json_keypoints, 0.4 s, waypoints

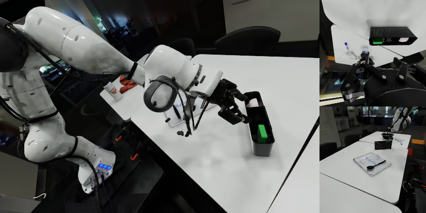R 510 -510 239, 31 -56 -77, 88 48 1, 88. Camera 217 -627 620, 29 72 -63, 65 -63 -42
{"arm": {"points": [473.3, -443.6, 331.3, 462.9, -536.3, 238.4, 557.8, -484.6, 239.1]}}

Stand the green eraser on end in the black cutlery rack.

{"arm": {"points": [463.4, -431.2, 361.9, 455.2, -524.8, 269.8, 548.5, -470.8, 269.8]}}
